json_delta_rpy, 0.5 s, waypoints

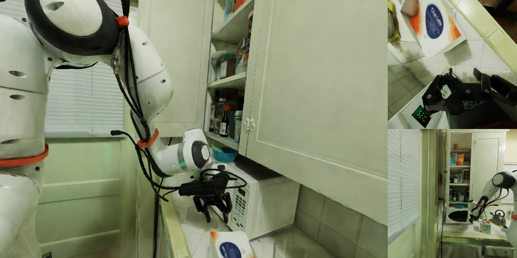R 511 -112 103, 15 -33 -93, -27 89 -36, 68. Camera 53 -404 503, 71 69 -13, 70 -71 7

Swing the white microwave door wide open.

{"arm": {"position": {"x": 46.8, "y": 26.7, "z": 64.0}, "rotation": {"roll": 23.3, "pitch": -15.1, "yaw": -32.0}, "grip": 0.79}}
